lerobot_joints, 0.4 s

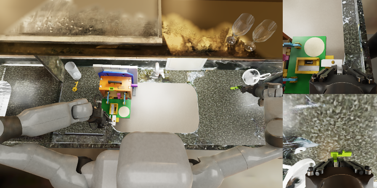R joints 55 21 -135 53 -85 17 36, 533 -669 31, 50 9 -86, -17 99 0, 12. L joints -92 -44 140 -136 -66 19 27, 253 151 135, -1 -37 -93, -100 3 0, 14. Camera 50 -5 1217, 33 -1 -94, 1 -100 1
{"right_j1.pos": 54.6, "right_j2.pos": 20.7, "right_j3.pos": -135.2, "right_j4.pos": 52.9, "right_j5.pos": -84.8, "right_j6.pos": 17.3, "right_j7.pos": 35.9, "right_grip.pos": 13, "left_j1.pos": -92.5, "left_j2.pos": -43.6, "left_j3.pos": 140.3, "left_j4.pos": -136.3, "left_j5.pos": -65.9, "left_j6.pos": 19.0, "left_j7.pos": 26.9, "left_grip.pos": 15}

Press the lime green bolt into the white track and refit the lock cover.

{"right_j1.pos": 69.6, "right_j2.pos": 18.4, "right_j3.pos": -139.8, "right_j4.pos": 56.5, "right_j5.pos": -92.0, "right_j6.pos": 24.8, "right_j7.pos": 37.6, "right_grip.pos": 0, "left_j1.pos": -92.5, "left_j2.pos": -43.6, "left_j3.pos": 140.3, "left_j4.pos": -136.3, "left_j5.pos": -65.9, "left_j6.pos": 19.0, "left_j7.pos": 26.9, "left_grip.pos": 0}
